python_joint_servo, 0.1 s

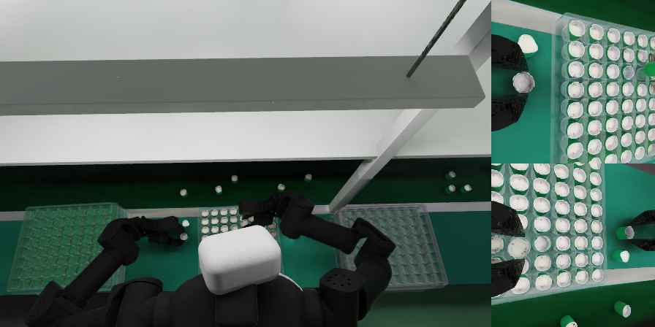R joints -37 -43 63 -125 -8 59 48, 322 -21 85, -2 50 -87, 100 3 -1, 30. L joints 18 62 -10 -123 -1 26 -59, 279 232 51, 2 -50 -87, -100 -5 1, 30. Camera 21 -14 1334, 41 -1 -91, -2 -100 0
right.servo_j([-0.651, -0.744, 1.101, -2.182, -0.141, 1.025, 0.846])
right.gripper.move(0.030)
left.servo_j([0.320, 1.083, -0.177, -2.140, -0.015, 0.446, -1.024])
left.gripper.move(0.030)

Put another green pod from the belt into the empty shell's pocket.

right.servo_j([-0.641, -0.751, 1.102, -2.185, -0.141, 1.005, 0.842])
right.gripper.move(0.018)
left.servo_j([0.310, 1.072, -0.194, -2.121, -0.026, 0.434, -1.018])
left.gripper.move(0.020)
